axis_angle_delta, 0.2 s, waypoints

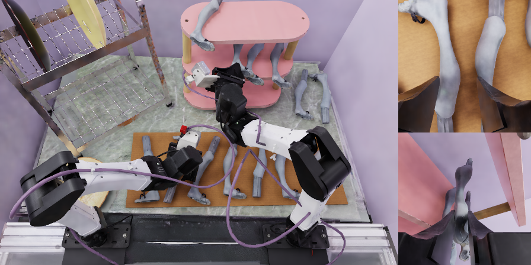R 457 -109 276, 100 -1 7, -7 -44 90, 18. L 217 38 61, 68 -26 -68, -33 -94 3, 53. Camera -184 19 944, 52 -2 -86, 0 -100 3

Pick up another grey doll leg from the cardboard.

right position: -0.1 -0.2 -1.1; rotation: -0.02 0.95 -0.32 2.6; gripper: 0.0
left position: 1.4 1.2 0.4; rotation: 0.05 -0.59 0.80 5.6; gripper: 5.4
